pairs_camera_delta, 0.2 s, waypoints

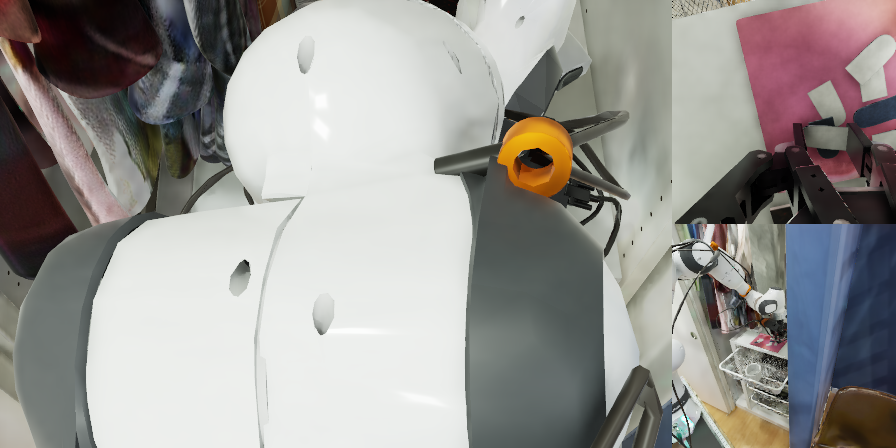R 136 -48 955, -1 42 91, -97 -21 8, 36. Camera 869, -2 -44 -90

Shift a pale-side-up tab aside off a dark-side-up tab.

position x=-2 y=+47 z=-44 rotation rx=-1.2 ry=+1.7 rz=-0.3 grip=-35
